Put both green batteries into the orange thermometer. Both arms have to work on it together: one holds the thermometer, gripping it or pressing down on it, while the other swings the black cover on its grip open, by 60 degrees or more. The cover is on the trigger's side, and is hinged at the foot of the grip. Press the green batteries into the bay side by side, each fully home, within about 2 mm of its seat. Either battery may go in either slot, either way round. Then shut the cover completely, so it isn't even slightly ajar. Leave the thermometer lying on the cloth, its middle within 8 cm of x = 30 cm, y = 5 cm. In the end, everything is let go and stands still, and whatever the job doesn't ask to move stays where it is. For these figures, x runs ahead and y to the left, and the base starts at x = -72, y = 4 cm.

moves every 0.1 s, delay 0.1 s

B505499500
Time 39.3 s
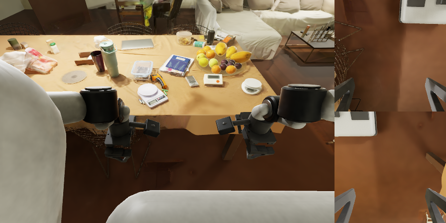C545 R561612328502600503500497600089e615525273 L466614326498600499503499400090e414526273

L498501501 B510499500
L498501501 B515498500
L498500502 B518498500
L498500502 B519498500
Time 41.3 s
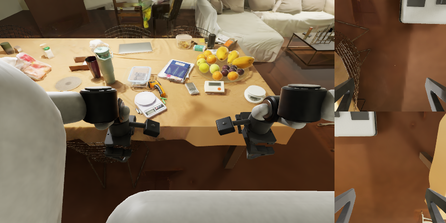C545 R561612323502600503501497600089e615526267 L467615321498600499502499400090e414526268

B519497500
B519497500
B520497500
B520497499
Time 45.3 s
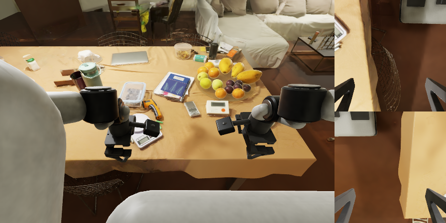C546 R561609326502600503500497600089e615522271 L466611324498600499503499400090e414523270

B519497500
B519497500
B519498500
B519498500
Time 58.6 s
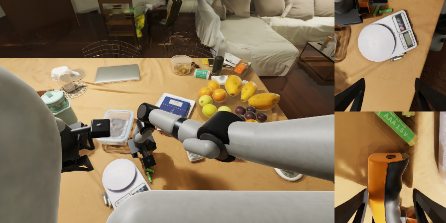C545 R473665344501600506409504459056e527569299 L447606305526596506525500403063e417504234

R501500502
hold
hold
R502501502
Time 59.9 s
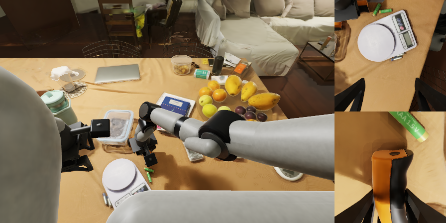C545 R475665345502600507409504460037e528569299 L447606305526596506525499403063e417504234

R505499502
R511499503499501500490
R517499504
R523500505501502499490
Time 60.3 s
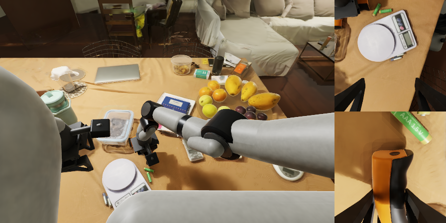C545 R477664345501600505409503460037e531569300 L447606305526596506525499403063e417504234

R527501504501504499490
R528502502501504499490
R528503501501503499490
R526503499500503500490
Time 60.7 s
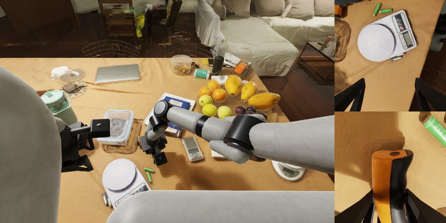C545 R486664346502600506407504463037e543573300 L447606305526596506525499403063e417504234

R515502500
R506502500
R499500500500500500518
R498500500501500500518
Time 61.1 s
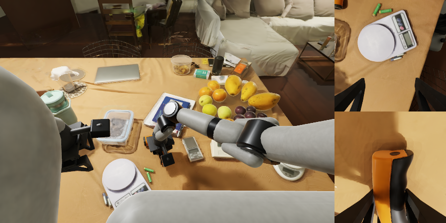C545 R493665346502600506406504466038e550575299 L447606305526596506525499403063e417504234

R498500500501500500514
R498500499
hold
hold
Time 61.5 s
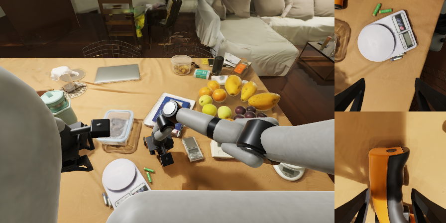C545 R492664346502600507406504465053e550575299 L447606305526596506525499403063e417504234

hold
R499482500500500500512
R499463501500500500512
R492465514501496500520
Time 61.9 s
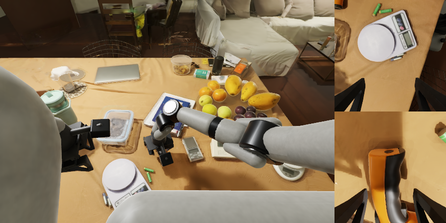C545 R491659345502600506406503466060e551574300 L447606305526596506525499403063e417504234

R488479521501493499515
R485487519500493499508e462474511
R480490513499493500514e459474507
R482492514500494501514
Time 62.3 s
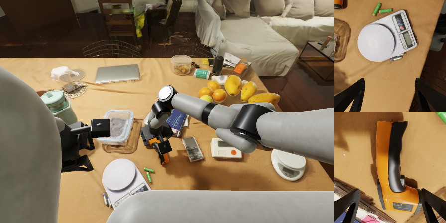C545 R488652352504600506409506459079e544566303 L447606305526596506525499403063e417504233

R484496509500495501508
R486497504499496500500
R487498501499496500500
R491503502499497500500 L500503501
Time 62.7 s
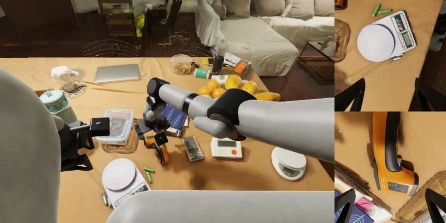C545 R483648358503600508411506454089e532560304 L447605305526596506525499403063e417504232

R494503501499498501500 L500502499
R495504502499498500500 L500501501
R495502503499497500500 Le507519485
R495502504
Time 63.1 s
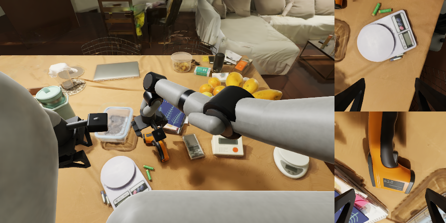C545 R483644360502600507412505452089e531558306 L448600308526596506524499403063e419502232

R495503504
R498503502
L501496499
L501494499
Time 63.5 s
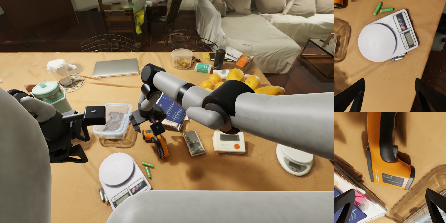C545 R480636362502600508413506451089e529553307 L447594308526596506525500403063e420499229

L500495500
L501498500
L500499499
L500499500
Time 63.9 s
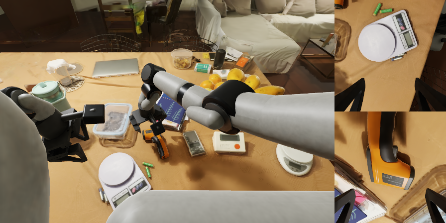C545 R480636362502600507413505450089e529553307 L447592308526596506525500403063e420499228

L500500500
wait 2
R499512499500497500500
R499521498500496500500
R501522498499497499500 L499503501
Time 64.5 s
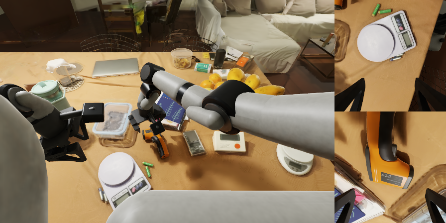C545 R479636362501600508414505448089e529553307 L447591307526596506525499403063e421499227

R504523499 L499505500
R502521500
R502518500 L501498500
R501512500 L500494499
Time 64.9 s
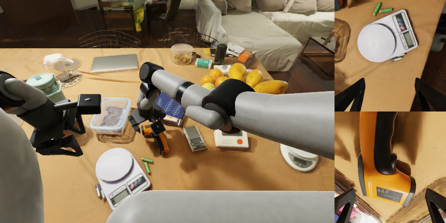C545 R482636361502600507416506446089e531554308 L449586308526596506525499403063e425499224

R501512500 L499496500
R501510501 L500497499
R501510500 L501497501
R500509499 L501497499
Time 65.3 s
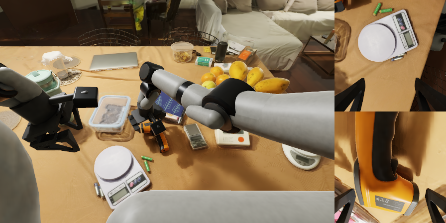C546 R478637358502600507415506447089e526555304 L444583305526596506524500403063e419500220

R500509500 L500497500
R501511500
R501508500 Le501507497
R501506500
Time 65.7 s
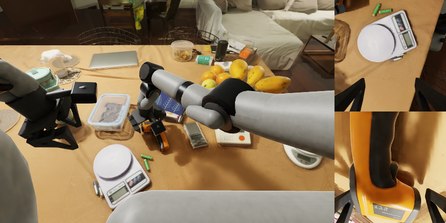C545 R483638362503600507415506447089e532555308 L450581308526596506524500403063e426500222

R501503500
R501502501 L501499499
R501502501
R501502501
